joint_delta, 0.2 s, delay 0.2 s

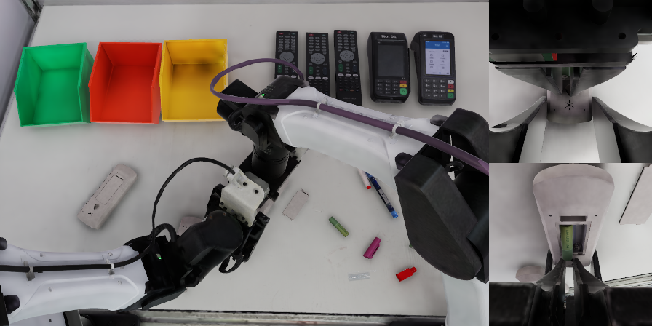R joints 46 122 92 -62 -9 81, 227 19 36, -12 8 -99, -57 -82 0, 8. L joints -63 89 24 27 -23 -16, 203 32 21, 68 -47 -56, -57 -82 -1, 49. Camera 1 3 703, 42 4 -91, 2 -100 -4

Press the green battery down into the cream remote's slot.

R507488487510502511494 L500500500500500500481
